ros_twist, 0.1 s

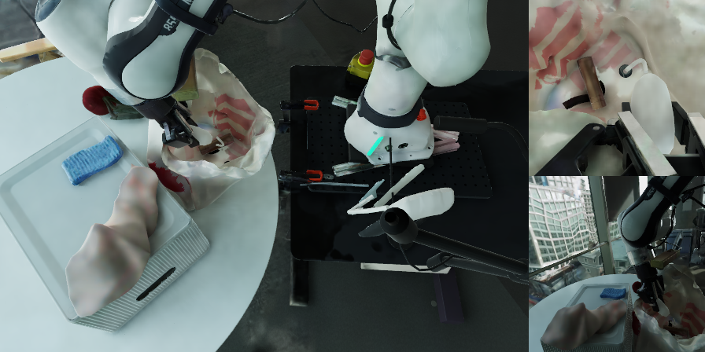R 421 120 176, -34 -6 -94, -22 98 2, 40. Camera 243 514 777, 3 -45 -89, -100 -7 0

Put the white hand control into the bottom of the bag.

twist: {linear: {x: -0.013, y: -0.018, z: -0.132}, angular: {x: 0.04, y: 0.00, z: 0.06}}
gripper: {position: 0.000}
